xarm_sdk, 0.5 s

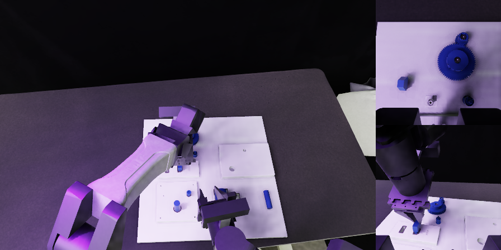R 303 -74 89, 99 10 -9, 10 -100 -1, 35. L 424 -11 41, 51 -4 -86, -8 -100 0, 9. Camera 14 7 814, 57 -6 -82, -11 -99 0
right.set_servo_cartesian([303.5, -73.9, 89.3, -174.9, -84.8, 0.6])
right.set_gripper_position(399)
left.set_servo_cartesian([423.6, -11.4, 41.3, 179.9, -30.8, -4.3])
left.set_gripper_position(100)

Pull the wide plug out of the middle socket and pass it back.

right.set_servo_cartesian([303.4, -73.9, 89.1, -174.9, -84.8, 0.6])
left.set_servo_cartesian([421.5, -10.4, 59.5, 179.9, -30.9, -4.3])
left.set_gripper_position(0)
